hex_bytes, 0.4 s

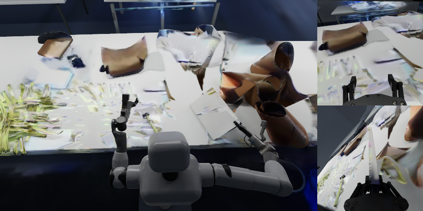R 536 1120 593, -52 12 85, 66 69 30, 18. L -207 1036 744, 12 29 95, 99 0 -12, 72. Camera 1282, -1 83 55, 100 1 0

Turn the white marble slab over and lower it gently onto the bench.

8127D680A81F7FA7A4FFF800800800800800800000
